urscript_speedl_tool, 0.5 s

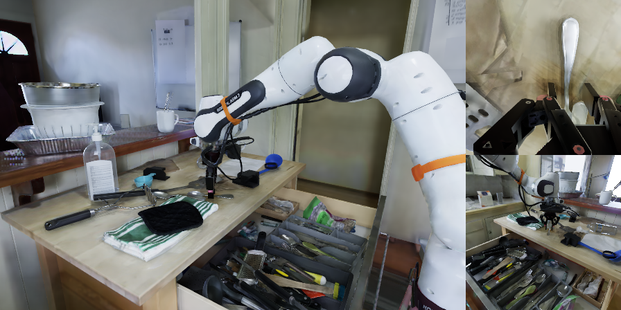R -72 412 935, -1 100 0, -3 0 -100, 38. Camera 430, 0 28 96, 100 -1 0

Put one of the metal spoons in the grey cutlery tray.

speedl(in_tool([0.001, 0.000, 0.004, -0.01, 0.00, 0.00]), a=5)
rq_move(155)
